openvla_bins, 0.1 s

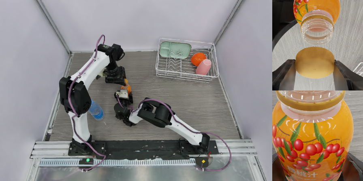R -67 11 953, 13 -86 50, 99 10 -9, 57. L -77 -56 841, 9 49 87, -1 -87 49, 39. Camera 852, -2 -50 -87

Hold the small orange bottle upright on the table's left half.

128 128 128 128 128 128 125 128 128 128 127 128 128 83
